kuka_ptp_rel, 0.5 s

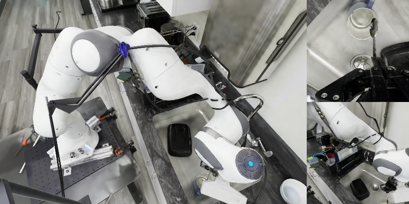R joints -14 38 -41 -105 46 125 -118, 433 -464 110, 17 14 -98, -61 80 1, 4. Camera 120 -489 841, 32 51 -80, 85 -53 0

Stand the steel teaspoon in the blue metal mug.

PTP_REL {A1 -2.00, A2 2.44, A3 1.61, A4 1.53, A5 0.88, A6 0.57, A7 -3.56}
GRIP(0.0)
